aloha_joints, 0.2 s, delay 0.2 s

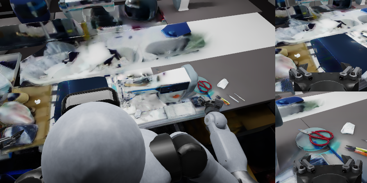R joints -108 51 64 110 64 -21 18, 358 -624 49, 72 -43 -54, -53 -85 -2, 85. L joints 133 -52 -111 -122 -53 34 50, 300 451 260, 76 -32 -57, -37 -93 2, 90. Camera -77 -45 951, 55 -12 -83, -22 -98 0
[2.316, -0.902, -1.934, -2.131, -0.918, 0.602, 0.870, 1.00, -1.883, 0.882, 1.115, 1.913, 1.125, -0.372, 0.308, 0.95]

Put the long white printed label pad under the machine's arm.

[2.316, -0.902, -1.934, -2.131, -0.918, 0.602, 0.870, 1.00, -1.447, 0.760, 0.959, 1.605, 1.257, -0.473, 0.591, 0.95]
